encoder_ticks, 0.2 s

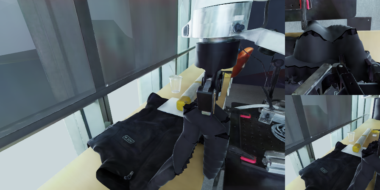R joints 22 -4 12 -141 2 136 33, 384 268 253, -1 0 -100, -1 100 1, 33. Camera 341 578 444, 54 -73 -41, -82 -56 -9
2302,1997,2189,444,2067,3600,2422,33

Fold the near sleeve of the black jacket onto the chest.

2300,2026,2189,434,2053,3643,2433,0
